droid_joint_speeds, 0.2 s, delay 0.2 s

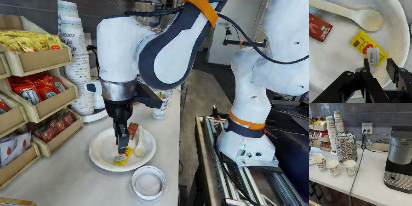R joints 23 3 1 -146 3 149 -9, 411 186 59, -2 3 -100, -50 87 4, 34. Camera 282 516 393, 10 -88 -46, -98 -16 9

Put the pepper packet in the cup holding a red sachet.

[-0.02, 0.00, 0.02, -0.01, 0.00, 0.01, 0.00, 0.61]
